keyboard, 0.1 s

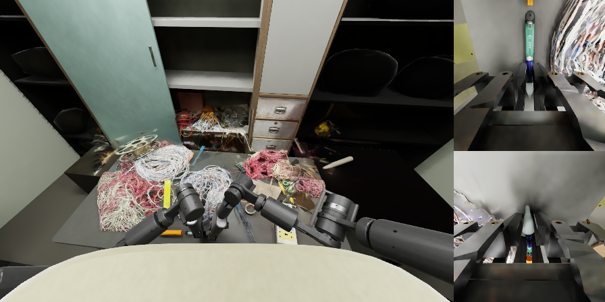R -74 779 272, -28 96 1, -2 0 -100, 18. L -121 768 272, 4 100 0, 0 0 100, 9. Base. Camera 800, 0 68 73, 100 0 0

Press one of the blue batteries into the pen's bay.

R> x18 L> f1 x4
